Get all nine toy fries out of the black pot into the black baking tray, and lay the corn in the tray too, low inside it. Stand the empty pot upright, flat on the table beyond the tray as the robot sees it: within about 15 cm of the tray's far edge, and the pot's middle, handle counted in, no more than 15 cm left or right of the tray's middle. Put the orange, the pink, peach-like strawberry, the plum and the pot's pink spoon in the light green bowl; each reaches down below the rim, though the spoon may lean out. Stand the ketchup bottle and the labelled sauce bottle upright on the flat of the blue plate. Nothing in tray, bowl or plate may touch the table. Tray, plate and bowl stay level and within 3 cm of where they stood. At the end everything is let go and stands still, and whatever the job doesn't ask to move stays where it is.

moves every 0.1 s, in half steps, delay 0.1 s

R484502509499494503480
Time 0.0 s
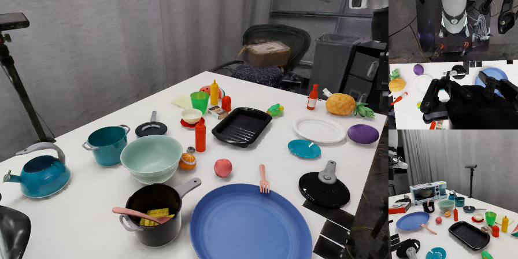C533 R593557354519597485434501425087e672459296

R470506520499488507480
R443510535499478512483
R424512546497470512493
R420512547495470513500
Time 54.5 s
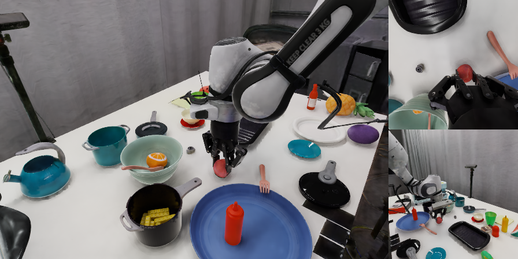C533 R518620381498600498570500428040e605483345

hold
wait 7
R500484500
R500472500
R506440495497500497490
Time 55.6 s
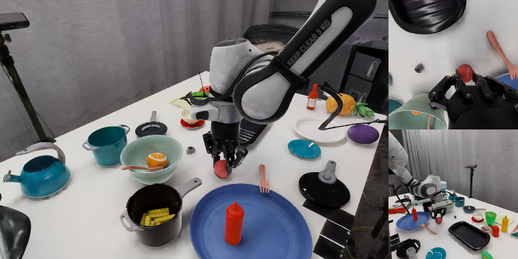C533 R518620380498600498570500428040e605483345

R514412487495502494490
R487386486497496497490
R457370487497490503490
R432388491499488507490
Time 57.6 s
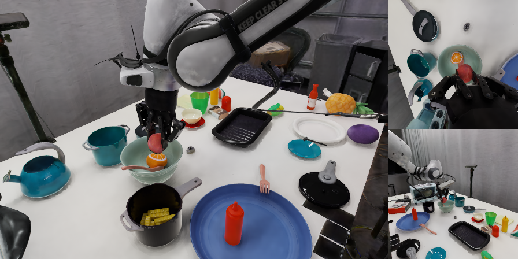C533 R473595377482598506581519445040e594494342

R427552513506488513490
R450552516504492509490
R468546517502494505490
R480540514
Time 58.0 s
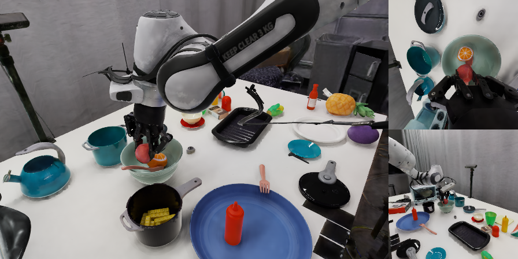C533 R465603377477597507582524448040e589503342

R483530512
R487524510
R489520509
R491520509502494499490
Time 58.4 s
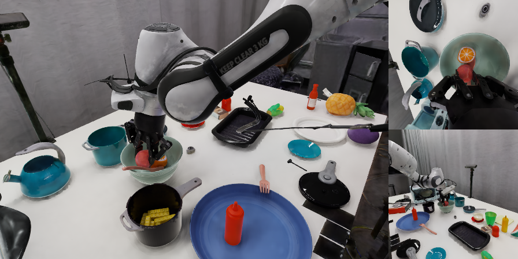C533 R465608377476597507582524448040e588506343

R495518509500496496490
R501518506499496494490
R501514506499496494490
R500510504499496494522
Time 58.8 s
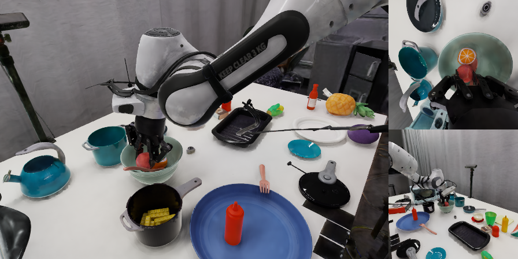C533 R465610377476597507582524448040e587507343

R500504504500496496522
R498502505500496496522
R500502504500496496516
R500502504500496496507
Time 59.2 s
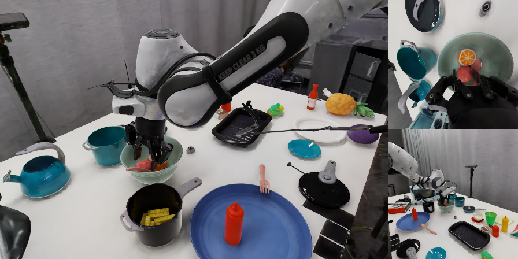C533 R465610377477597507582523448059e587508343

R498502505
R497502503
R498502501
hold
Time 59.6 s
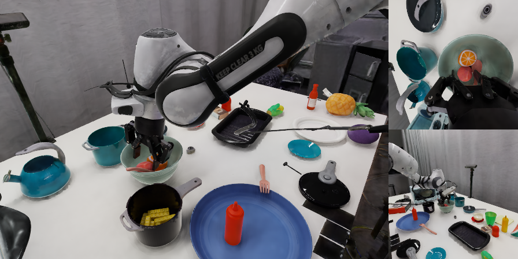C533 R465610378479597507584522450062e586508343

hold
hold
hold
hold
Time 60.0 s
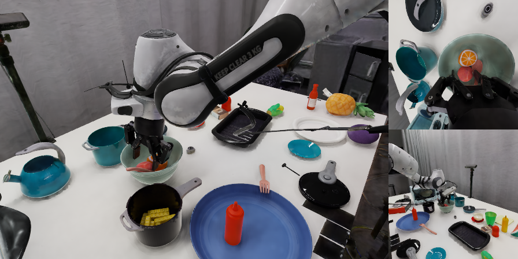C533 R465611378479597507584522450062e586509343

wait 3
R502486499
R502472499
R514444492497502497500
R527418481491504495500
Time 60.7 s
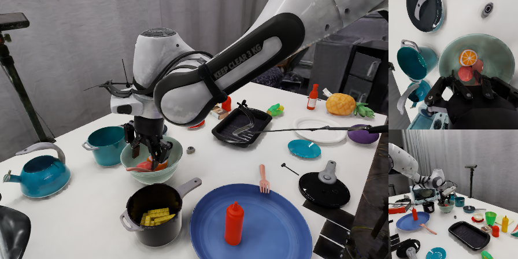C533 R464610378478597506583522449062e587508343

R532392468481510506500
R534378458473516517500
R558396449469518519500
R578418445468518517500
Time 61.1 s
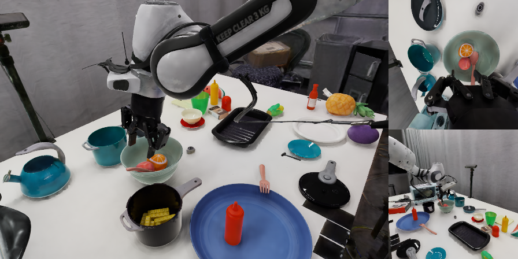C533 R464596374474597498579520443062e590501343

R582446448473514512500
R589466440474512510500
R593474434474514510500
R585480440477512508500
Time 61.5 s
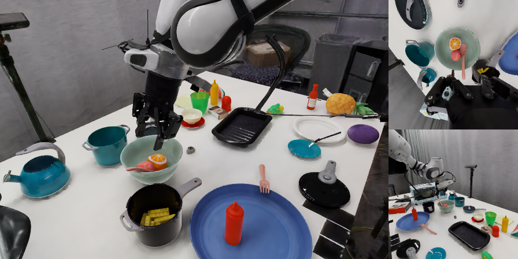C533 R472587367468593484573514433062e600488345

R587484441477512508492
R584488444479512507492
R580490448481512506494
R568492460487510506500
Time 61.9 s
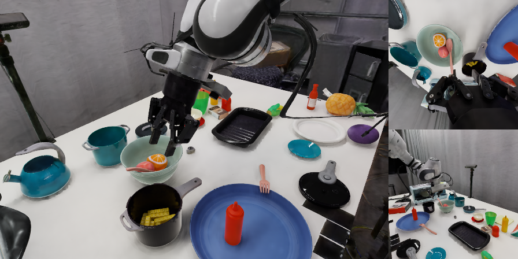C533 R481586359463589472568506427054e608481346

R558498469493508503500
R548502476495506504500
R541504479497506503500
R536504483497504503500
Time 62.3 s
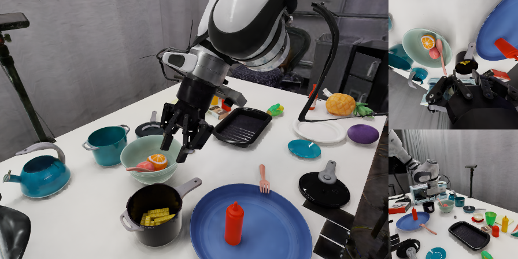C533 R487586354461586467565500424054e612478347

R534504487500504504500
R530502489500504504500
R530500489
R527498492502504504500
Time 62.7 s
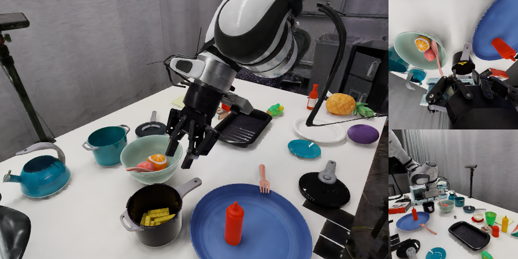C533 R490589351460584464564498423054e614477347

R524494494503502503500
R523492496504500500500
R519490498
R517490499
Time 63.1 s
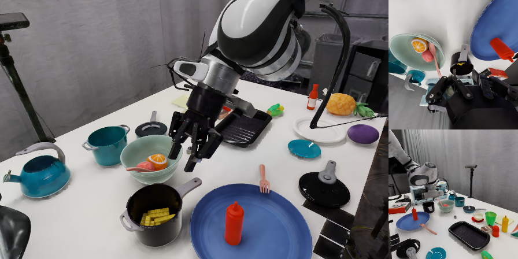C533 R491589350459584463564497423054e615477348

R517490499
R517490499
R515490500
R512494501
R508498503
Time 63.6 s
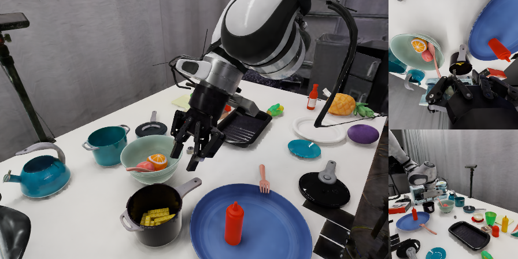C533 R492588350460584464564498423054e616476347

hold
hold
R496502502
R495502502
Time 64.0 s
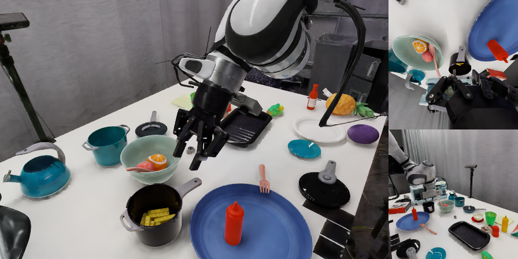C533 R494588350459585466564499423054e617474346

R494502501
R494502501
R494502501
R494502501
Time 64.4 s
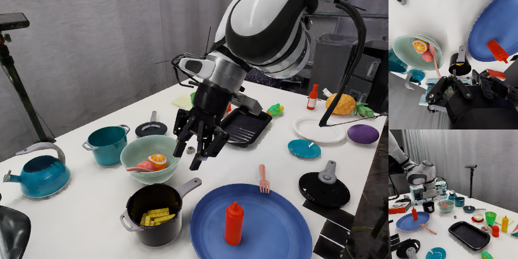C533 R494588350460585466564500423054e617475346

R494502501
R494502501
R494502501
R494502501
R496502500
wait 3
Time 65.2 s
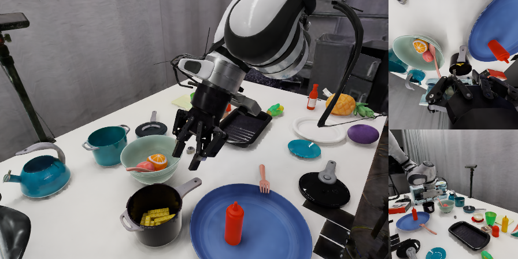C533 R493588350459585465564499423054e616475347

hold
hold
R499528498
R499556498
R499568498
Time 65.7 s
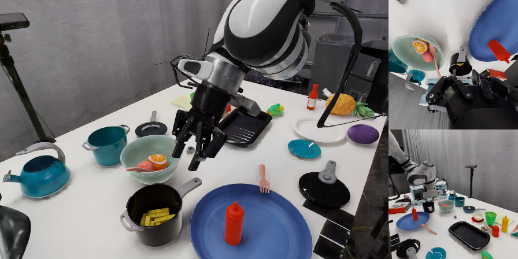C533 R493589350459585465564499423054e616476347

R498576496503498501500
R499570498
R500562500505494502500
R501544502505494502500
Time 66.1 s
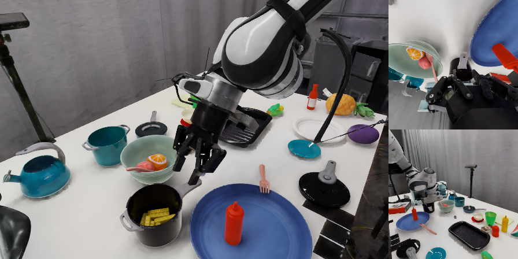C533 R493599349459584465563498422054e613480351

R500536504505496502500
R501528506
R501526506
R500526504
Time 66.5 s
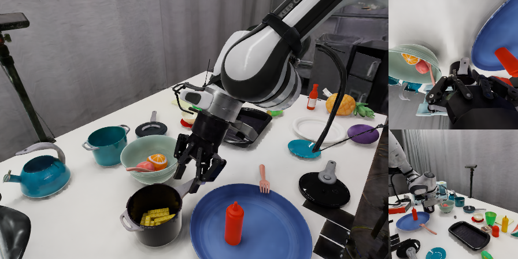C533 R493604349459584465563499422054e611483353

R500524504
R500524504
R500524504
R501522506
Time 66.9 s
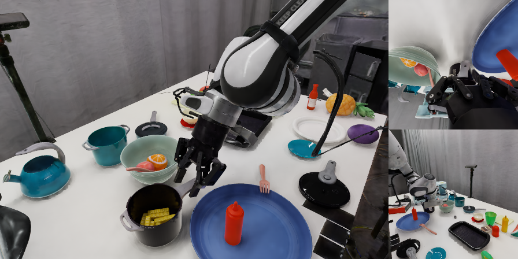C533 R493607349459584465563499422054e610485354

R501516506503496501500
R501512506502498499500
R501508506
R502506504
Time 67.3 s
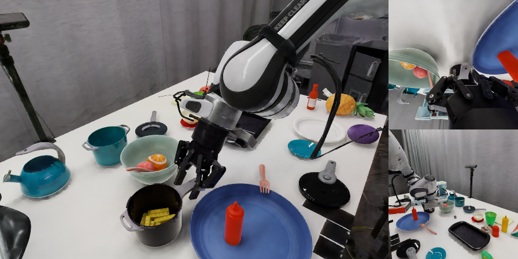C533 R493609349459584465563499422054e609486355

R502506504
R503504501
R503502501500498500460
R502500499500498500460
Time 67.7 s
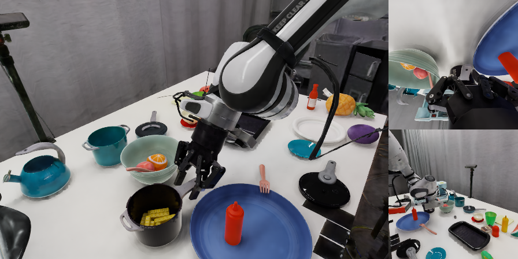C533 R493610350459585466563499423053e609486354

R502498499498500501460
R502498499498500501460
R502498499498500501467
R502498499498500501472
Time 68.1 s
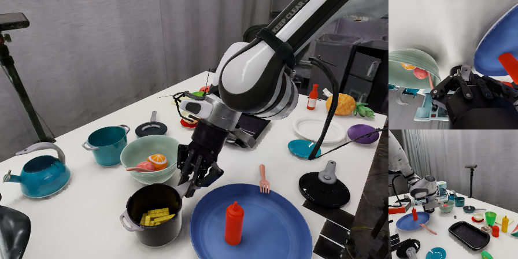C533 R493610350459585466564500423027e609486354

R501498497498500501472
R501498497500500500472
hold
hold
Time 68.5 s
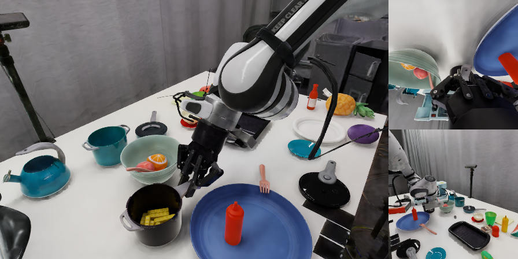C533 R493610350459584466564500423027e609486354

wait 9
R503484501
R503468501
R510432493499498494490
R518400485500494489490
R526368504510496484490
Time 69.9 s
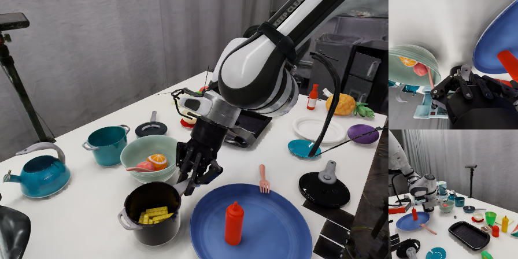C533 R493606349460584465565499424027e610484352

R529350526520496480490
R543356562528498479490
R553370588528500479490
R558406599525500482490
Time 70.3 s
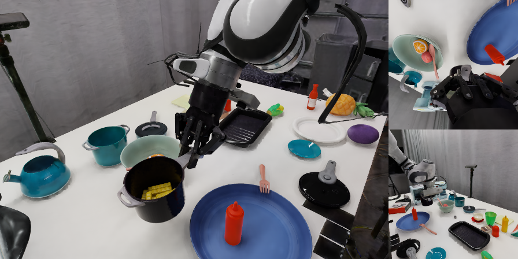C533 R496585352467590470568500427027e616473343

R556436600519500485490
R552460595516500486490
R536478569511502491490
R535486572511500491490
